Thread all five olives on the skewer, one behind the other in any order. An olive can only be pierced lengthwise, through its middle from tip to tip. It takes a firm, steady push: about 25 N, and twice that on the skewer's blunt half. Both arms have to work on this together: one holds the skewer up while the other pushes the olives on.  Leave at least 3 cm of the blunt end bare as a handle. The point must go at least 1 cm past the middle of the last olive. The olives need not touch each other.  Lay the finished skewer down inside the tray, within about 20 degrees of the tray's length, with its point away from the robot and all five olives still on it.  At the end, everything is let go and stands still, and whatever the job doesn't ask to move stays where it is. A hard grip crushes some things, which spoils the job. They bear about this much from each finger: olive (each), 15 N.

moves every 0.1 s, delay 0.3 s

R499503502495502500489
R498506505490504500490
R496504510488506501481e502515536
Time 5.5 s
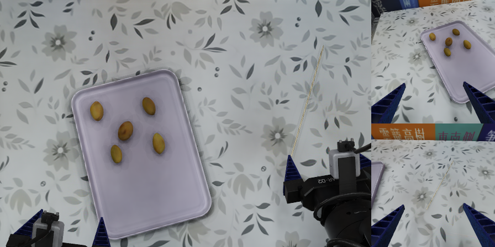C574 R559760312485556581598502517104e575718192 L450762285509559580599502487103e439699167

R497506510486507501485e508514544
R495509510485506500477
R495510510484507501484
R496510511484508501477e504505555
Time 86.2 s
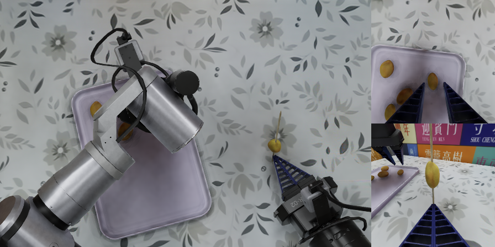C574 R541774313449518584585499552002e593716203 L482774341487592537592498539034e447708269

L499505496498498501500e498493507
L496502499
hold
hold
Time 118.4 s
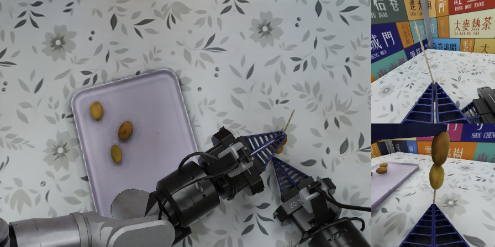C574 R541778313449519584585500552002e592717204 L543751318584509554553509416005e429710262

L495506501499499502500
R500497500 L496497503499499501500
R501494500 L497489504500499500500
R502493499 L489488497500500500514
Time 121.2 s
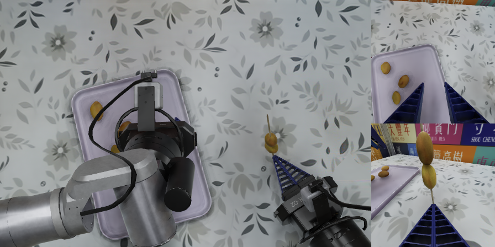C574 R541774313448519584585499553002e594715203 L489756327506580560599490503037e423702266

L467511512487493504500
L477507508492495503500
L477508508498498501500
L473513508
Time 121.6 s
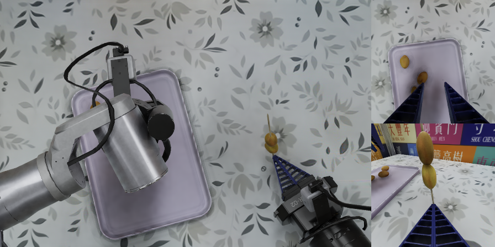C574 R541774313448519584585499553002e594715203 L478759330497590543599497514037e424699270

L468516508
L479511505
L485511504
L488513504
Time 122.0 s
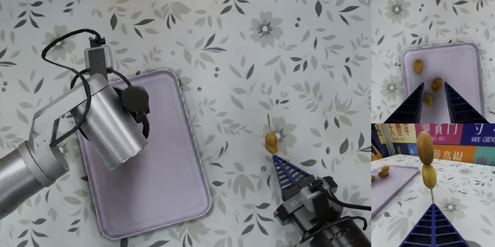C574 R541774313448519584585499553002e594715203 L468764333493593536598500518037e422698269

L487513503
L489511502
L491509502
L492507501
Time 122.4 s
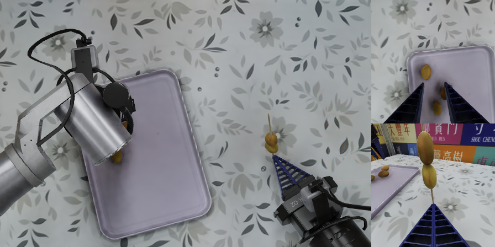C574 R541774313448519584585499553002e594715203 L461770336494593536598500518037e419698267

L493505501
L494505501
L494505502
L494505502
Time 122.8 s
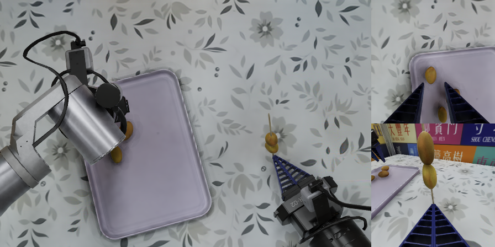C574 R541774313448519584585499553002e594715203 L458773336494593536598500518037e418699266

L495504501
L496502500
L498501500
L498500501
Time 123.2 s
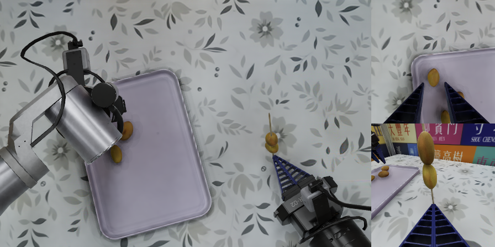C574 R541774313448519584585499553002e594715203 L457775337493593536598500518037e418699266

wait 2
L499502501
L499504502
L500506502
L501507502
L500506502
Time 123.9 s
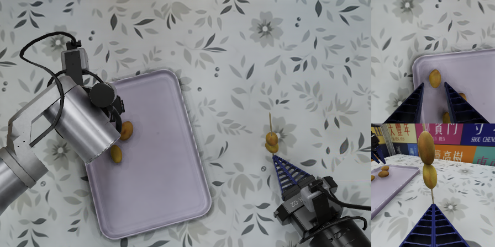C574 R541774313448519584585499553002e594715203 L456776337493593536598500518037e418699265

L500506502
L501505502500501500500
L501505502
L500504503
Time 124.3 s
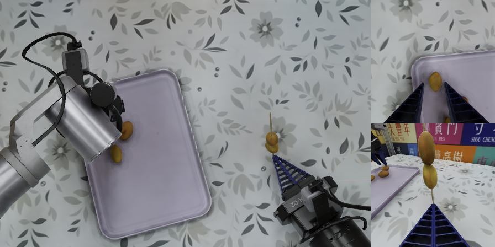C574 R541774313448519584585499553002e594715203 L456778338493593536598500518037e419700266

L500505503
L500504503
L500505502
L501505501
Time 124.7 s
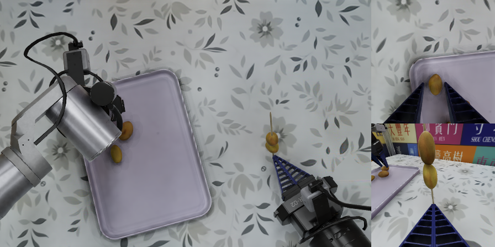C574 R541774313448519584585499553002e594715203 L456780338493593536598500518037e420701266

L501504500
L500504500
L500505499
L500505497
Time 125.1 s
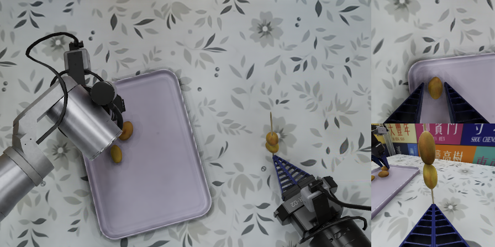C574 R541774313448519584585499553002e594715203 L455782339493593536598500518037e421701266

L500505497
L500504497
L500504496
L500505496
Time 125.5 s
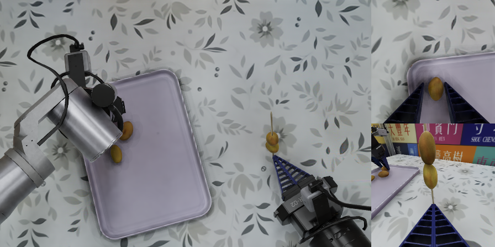C574 R541774313448519584585499553002e594715203 L455784339493593536598500517037e421702266

L500500500
hold
hold
hold
